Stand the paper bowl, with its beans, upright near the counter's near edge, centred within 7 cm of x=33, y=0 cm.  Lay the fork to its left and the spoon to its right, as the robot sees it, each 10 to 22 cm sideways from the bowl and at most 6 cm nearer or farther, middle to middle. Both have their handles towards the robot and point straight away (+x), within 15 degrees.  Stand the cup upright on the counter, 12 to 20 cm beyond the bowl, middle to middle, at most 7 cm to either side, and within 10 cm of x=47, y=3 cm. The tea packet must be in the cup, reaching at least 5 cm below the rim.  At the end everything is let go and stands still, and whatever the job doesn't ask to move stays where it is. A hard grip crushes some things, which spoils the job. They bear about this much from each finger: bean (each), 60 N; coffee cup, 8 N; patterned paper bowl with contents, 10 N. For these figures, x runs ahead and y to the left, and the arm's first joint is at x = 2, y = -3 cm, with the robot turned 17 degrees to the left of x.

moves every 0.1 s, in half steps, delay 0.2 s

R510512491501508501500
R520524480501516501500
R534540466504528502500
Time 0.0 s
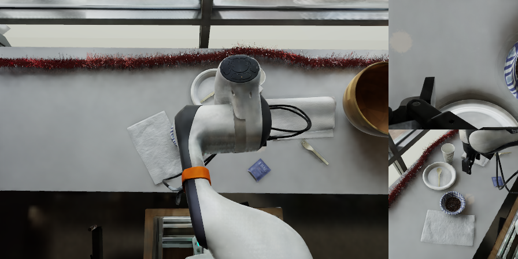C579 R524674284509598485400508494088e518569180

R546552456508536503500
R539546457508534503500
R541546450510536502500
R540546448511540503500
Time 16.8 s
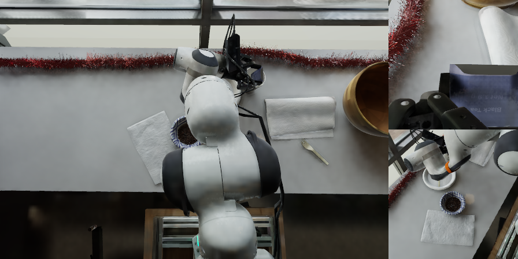C579 R563699345594534499500497400070e508603251

R502514517507504499505
R502512517506504497500
R503512516506504497500
R502510511
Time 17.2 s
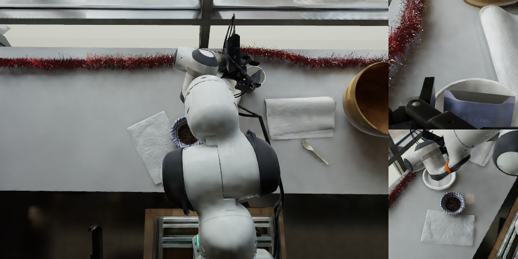C579 R563700345594534499500498400088e508604252

R503506506
hold
R502494496
R499492493
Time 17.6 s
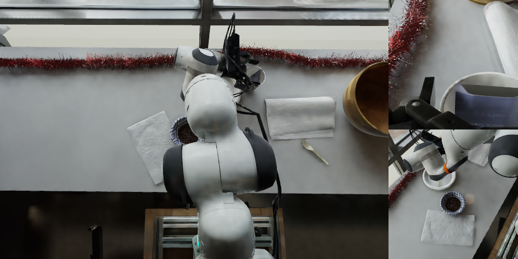C579 R564702348594534499499500400088e508606253

R499494493
R497496494
R497496494
R496498496
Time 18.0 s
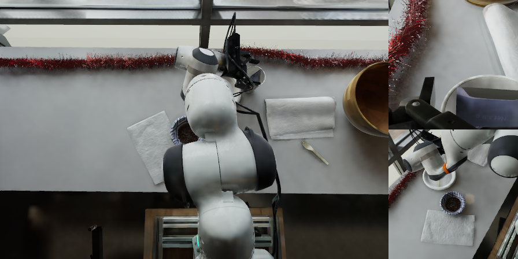C579 R564702348594533498498500400088e508607254

R496498496
R496498496
R496498496
R499498496
R499498496
R500496494
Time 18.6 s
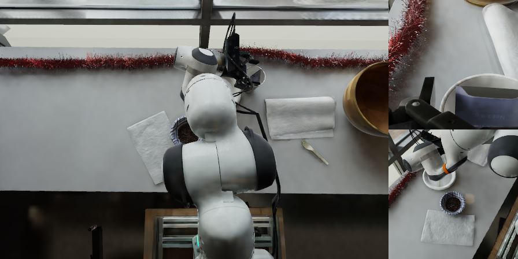C579 R564702348594533498498500400088e508607254

R500498494
R500498494
R500500494
R499502496
R500502497
hold
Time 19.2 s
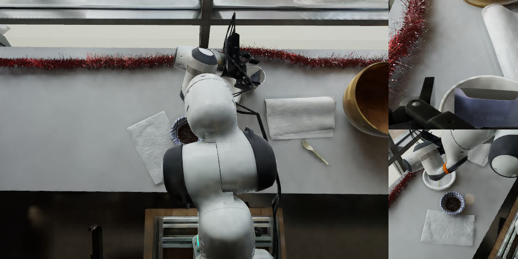C579 R564701347594533498498500400088e508606253

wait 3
R486500502
R472498501
R446498503500500503500
R429498502
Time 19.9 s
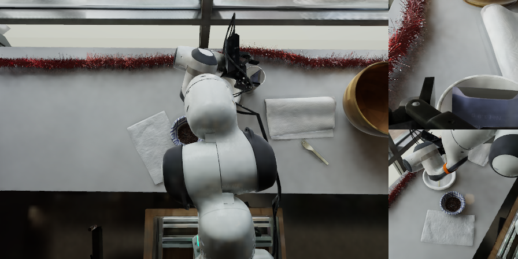C579 R563701347594533498498500400088e508606253

R422512500500502508500
R426524502501502510500
R450524504500504508500
R473532506501504507500
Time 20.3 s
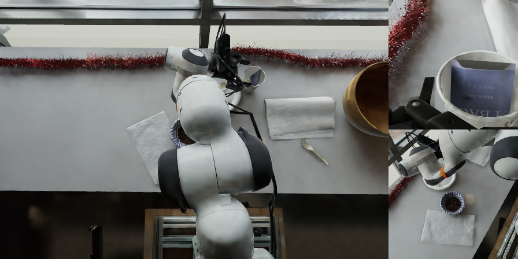C579 R553702347593536500500500400088e506605253

R488538508503506506500
R494544508503504506500
R494550511503504506500
R494548514503504506500
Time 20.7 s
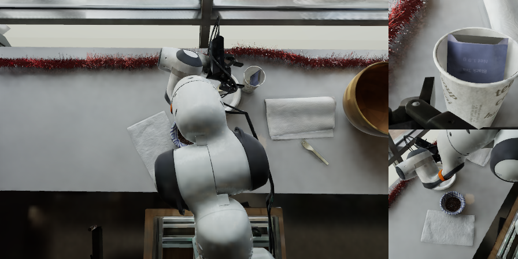C579 R549705346592539499500499400088e505606252

R496546514503504506500
R499544517504504504500
R499542520
R502544520
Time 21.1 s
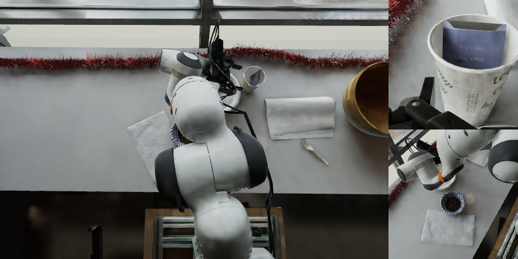C579 R548708345592540499499498400088e504607253

R502542520
R502536520
R500530521
R500524521
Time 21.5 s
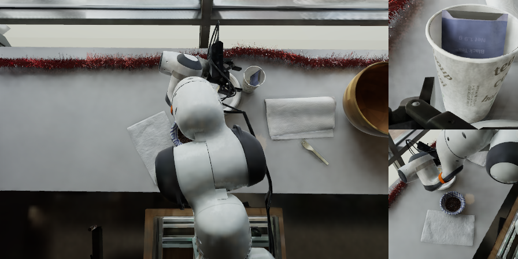C579 R548711345592540499499499400088e504608254

R500522521
R500522521
R500524518
R502522517
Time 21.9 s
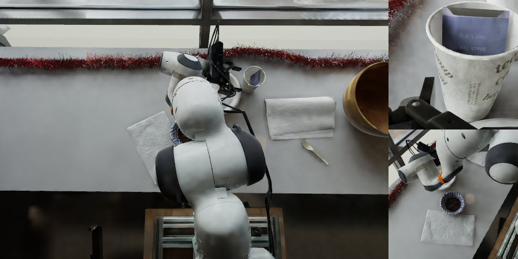C579 R548712345592540499499499400088e504609255

R501516513
R501508507
R500500503
R500496500
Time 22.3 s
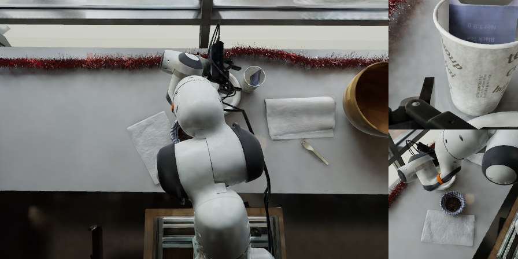C579 R548715347591542498498500400088e504612256

R500494500
R500494497
R500496497
R499496496
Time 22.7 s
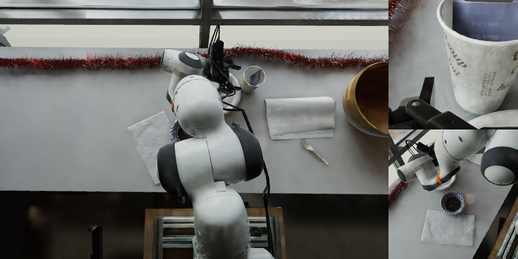C579 R548715348591542498498501400088e504613256

R499496496
R499496496
R499496496
R499496496
R506502495
R516506494
R530514492
R540520491
R537520494
R536518495
R533516498
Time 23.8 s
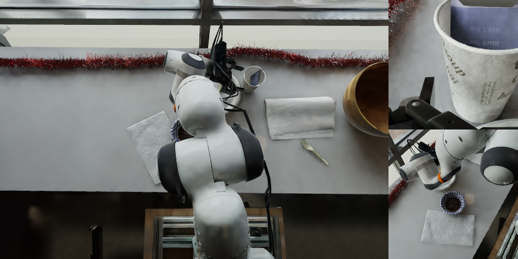C579 R552716347591541497497500400088e505613257

R528512499
R527512500
R521510503
R522508504
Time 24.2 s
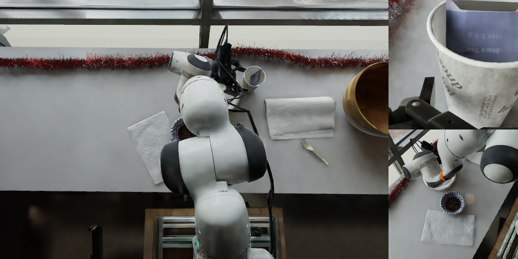C579 R556718346591542497496500400088e506613257

R522508504
R525508504
R520506504
R515506505500494497500
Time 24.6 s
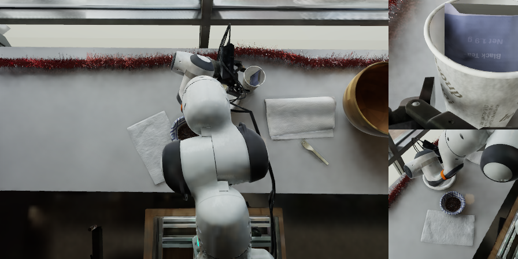C579 R558718346591542496496500400088e507613257

R511504506500494497500
R508504506500494497500
R508504506500494497500
R508504506500494497500
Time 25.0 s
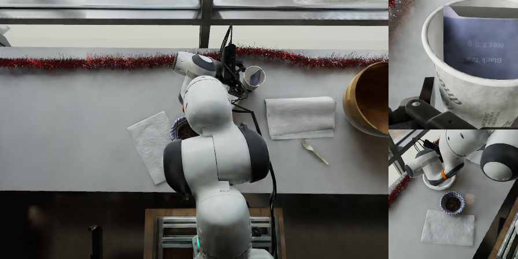C579 R559718346591542496496500400088e507613257

R507504505
R504504502
R501504501
hold
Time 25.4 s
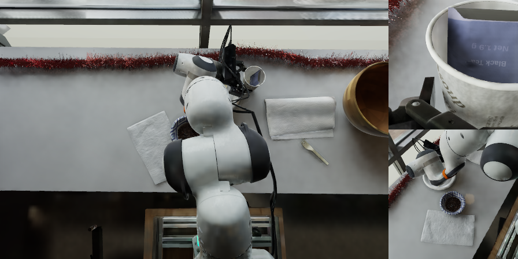C579 R560718346591541498498499400088e508613257

hold
hold
hold
hold
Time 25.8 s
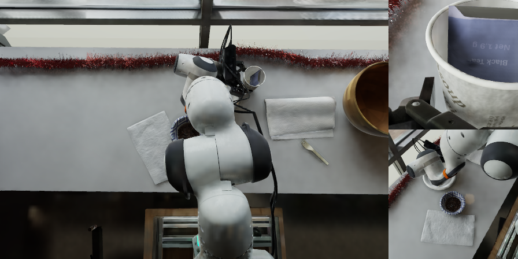C579 R560719346591541498498500400088e508613257

hold
hold
R500498500500500500491
R500498500500500500491
R500498500500500500494
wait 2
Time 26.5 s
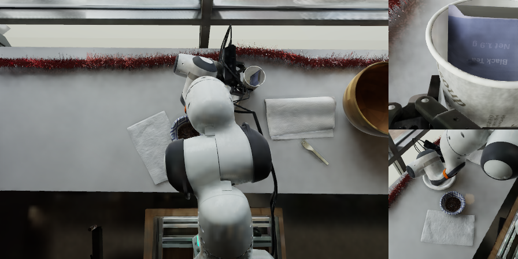C579 R560719346591541498498500400079e508612257

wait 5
R500492500
R500486500
R500470500
R499456499
R495440480
R491432457
R484436425
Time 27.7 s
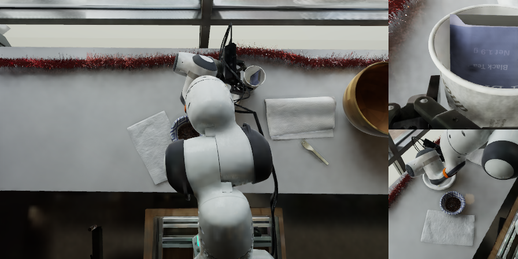C579 R560716347591541499498502400080e509611256

R477444402
R473452389
R472464382
R473472380
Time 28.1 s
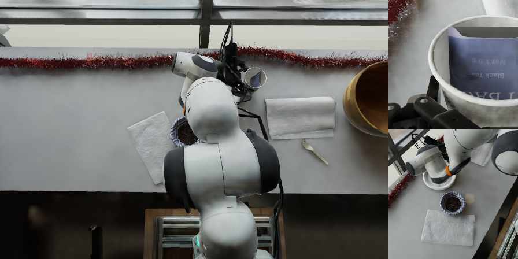C579 R559709341591542499498501400080e509603251

R474478378
R481480404
R481486404
R481490404
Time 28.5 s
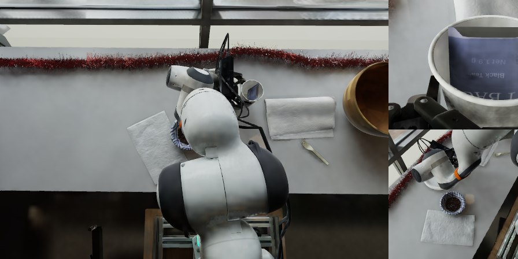C579 R554708327590543498498500400080e508595244

R480496400
R484492423
R485500433
R489504443
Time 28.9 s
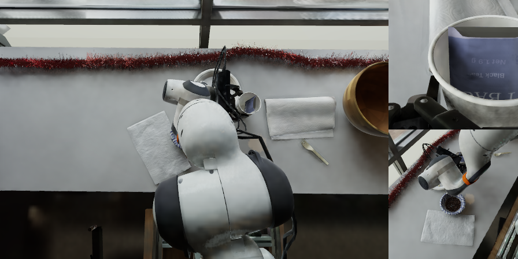C579 R551709315591542498498500400080e508590239

R491508449
R494514463
R496516477
R498516489
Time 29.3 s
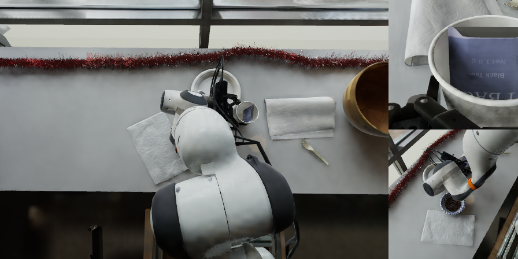C579 R550712307591542498498499400080e507588237

R497518494
R497518497
R499522499
R500524500
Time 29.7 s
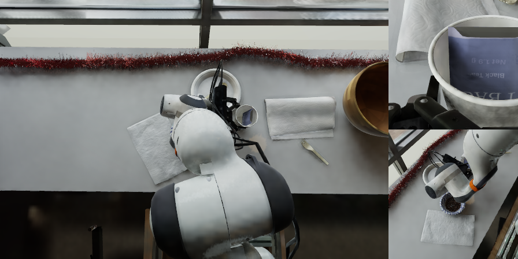C579 R550713305591542498498500400080e507589238

R499524501
R500520503
R500514503
R500510506
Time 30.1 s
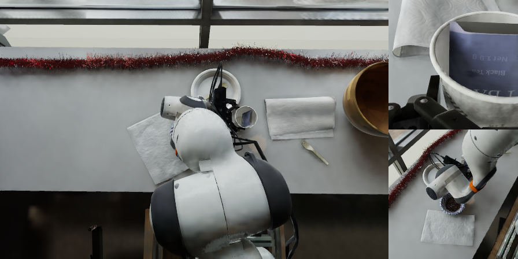C579 R549716304591542498498500400080e507590239

R500506506
R498506507
R498506507
R500506506
R500504506
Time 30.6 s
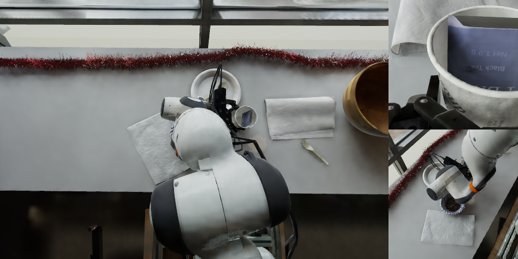C579 R549717304591542498498500400080e506590239

R500502506
R501500504
hold
hold
